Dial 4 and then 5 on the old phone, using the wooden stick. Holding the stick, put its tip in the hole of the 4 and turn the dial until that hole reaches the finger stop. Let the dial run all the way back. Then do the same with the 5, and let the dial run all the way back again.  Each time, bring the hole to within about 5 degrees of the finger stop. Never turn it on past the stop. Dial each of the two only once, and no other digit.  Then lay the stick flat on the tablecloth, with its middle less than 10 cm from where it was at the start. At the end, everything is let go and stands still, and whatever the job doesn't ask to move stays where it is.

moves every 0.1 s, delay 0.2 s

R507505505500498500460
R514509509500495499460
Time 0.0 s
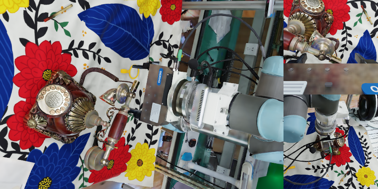C645 R624606196501600499471499404108

R522519523500489499460
R525525532500485498474
R521534546500480497487
R514537551500478497500
R502540557500477497500
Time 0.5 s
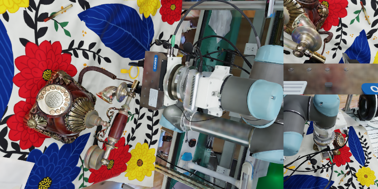C645 R632614205504600499485499401051

R495541556501478496500
R500500500500500500500
R500500500500500500500
R503478467499511502500
R497500501
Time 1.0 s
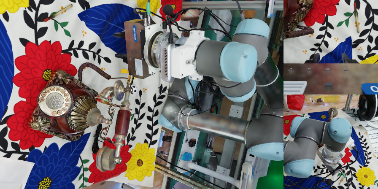C645 R634624218507600500504500400049

hold
hold
hold
R503501508500499500500
R508503515500498500500
